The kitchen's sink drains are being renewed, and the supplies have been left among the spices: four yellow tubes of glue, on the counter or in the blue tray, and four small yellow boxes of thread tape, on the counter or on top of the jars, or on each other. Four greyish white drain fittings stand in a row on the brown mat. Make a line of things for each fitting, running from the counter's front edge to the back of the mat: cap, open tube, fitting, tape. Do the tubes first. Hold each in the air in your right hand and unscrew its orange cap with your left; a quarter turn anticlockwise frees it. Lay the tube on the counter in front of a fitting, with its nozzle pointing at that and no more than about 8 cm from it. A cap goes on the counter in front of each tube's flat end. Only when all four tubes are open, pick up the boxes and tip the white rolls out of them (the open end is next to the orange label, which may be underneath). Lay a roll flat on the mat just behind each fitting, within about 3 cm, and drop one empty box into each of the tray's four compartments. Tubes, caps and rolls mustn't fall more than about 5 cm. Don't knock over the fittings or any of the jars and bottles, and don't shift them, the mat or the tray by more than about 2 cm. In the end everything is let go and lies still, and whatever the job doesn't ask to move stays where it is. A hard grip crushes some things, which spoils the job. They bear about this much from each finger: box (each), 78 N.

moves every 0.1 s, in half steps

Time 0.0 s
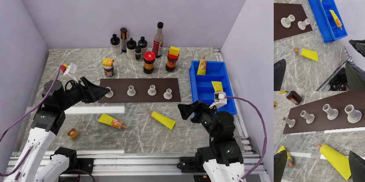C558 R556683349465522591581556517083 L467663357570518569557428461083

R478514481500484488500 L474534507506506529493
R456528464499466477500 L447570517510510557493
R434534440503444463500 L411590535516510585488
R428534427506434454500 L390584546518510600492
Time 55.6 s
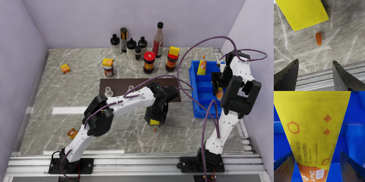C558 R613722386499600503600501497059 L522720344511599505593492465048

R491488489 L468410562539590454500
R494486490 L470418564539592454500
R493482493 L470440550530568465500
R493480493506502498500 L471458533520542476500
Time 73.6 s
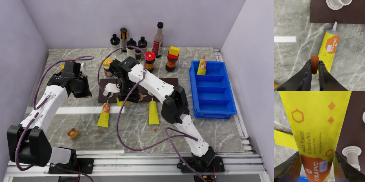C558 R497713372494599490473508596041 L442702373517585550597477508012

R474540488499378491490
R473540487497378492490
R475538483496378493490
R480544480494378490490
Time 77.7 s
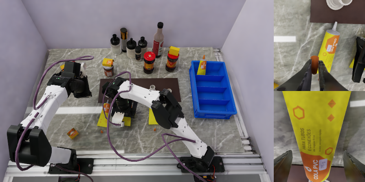C558 R489735366511599488402513516068 L442702373516585549597477508012

R498496501
R498496501
hold
R505488497
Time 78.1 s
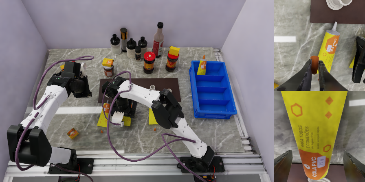C558 R489734367511599488402512516068 L442702373516585550597477508012

R512478493497500495500
R514462491496500493500
R514446491497500495500
R514440500499508503500
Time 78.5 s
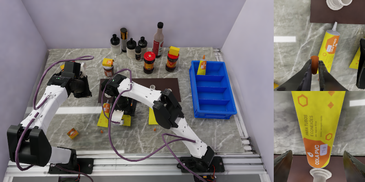C558 R489729367511599488402513516068 L442702373516585550597477508012

R520442509500518512500
R530436536506538532500
R541426562511556552500
R569430579512574564500 L523518476490504506490
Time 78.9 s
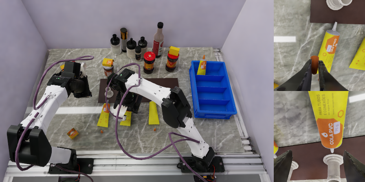C558 R496721370499599489405503532068 L442702373516585550597477508012

R575434590512582571500 L546534452477508512490
R580446589510584572500 L579550427466516517490
R578456586510582572500 L599564407456522521490
R580462582510580572500 L603566397453524523490
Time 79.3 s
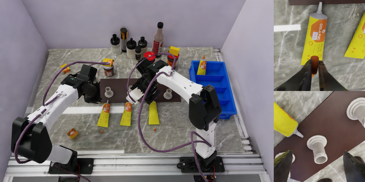C558 R515712381470595501431477568068 L456709365517592535599483499012

R581458584511580574500 L602560396454524524490
R585454586514582574495 L601552398455524526490
R585450590515582576495 L606542402458526524490
R589450593516582575500 L598540419466524521490
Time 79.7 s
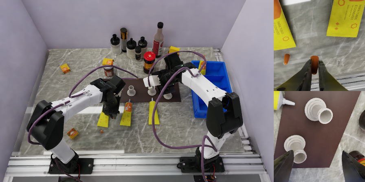C558 R531708390451585521470461587064 L472719351511599513599491486012

R592450593517582576500 L584542431471520518490
R595448594519582575500 L560544453481514512490
R599446594521580574500 L544544472490510506490
R602442594524580572500 L525538484495506503490
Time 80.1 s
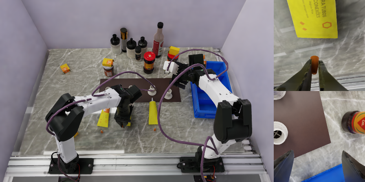C558 R552704403446565553530457585064 L484729344503600502597498475012

R608442593527582573500 L517534489
R613444589526584571500 L509532487497502502490
R618442589528584570500 L501534483495502503490
R622444589529586569495 L494528480492502505490
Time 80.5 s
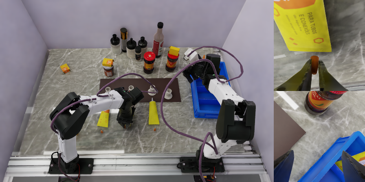C558 R571699414458546578574468559063 L486733344504600502597497475012

R630460586525588567495 L491522478493502507490
R637486582521590567500 L492512479493502507490
R641498577517592568500 L492506479493502504490
R613502563515570550500 L493504481493502504490
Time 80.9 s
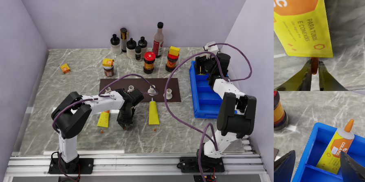C558 R589700423484536592598492521060 L486735344503600502597497475012

R586496550516548530500 L493502481493502504490
R553476540520526513500 L493502481493502504490
R532468532522514505500 L493502481493502504490
R523466526520510502500 L491500482493502504490
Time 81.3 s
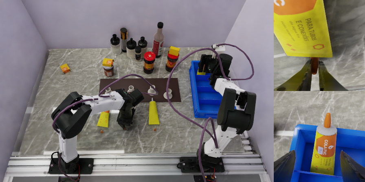C558 R595702426493535594600501507060 L486735343503600501597497475012

R520470525519506500500 L492500484494502506490
R519474523518506498500 L493500488496502505490
R519474523517504497500 L493500493
R517474520515504498500 L495500496
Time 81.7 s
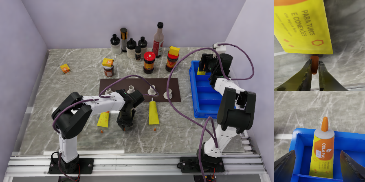C558 R596701427495532594600502505060 L485735342502600500597498474012

R514476515512504497500
R506478510511502498500
R503484508508500497500
R500492504
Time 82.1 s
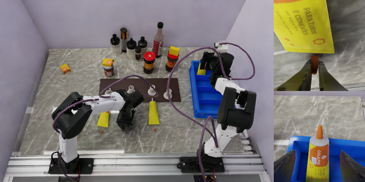C558 R597698429496527596600501504060 L485735341501600499597499474012

hold
R499504498
R499506498
R499506498
R499506498
R499504498
R499504498
R499504498
R499504498
R499504498
R499504498
R499504498
R499504498
R499504498
R499504498 L501500502500500500538
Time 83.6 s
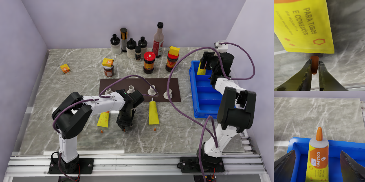C558 R597698429496527596600500504060 L485735341501600499597499474013

R499504498 L501500502500500500538
L501500502500500500533
hold
hold
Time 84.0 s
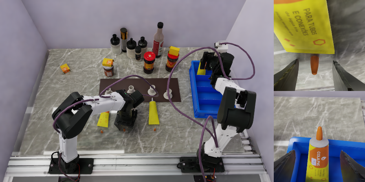C558 R597698429496527596600501504060 L485736341501600499597499474048

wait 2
R504516510502506499500 L497488499
R508530521504514500500 L495476496498500501500
R508554531504516500500 L491458494497500502500
R505566535504518500500 L493442493
R495560527506512501500 L500420500495506492500
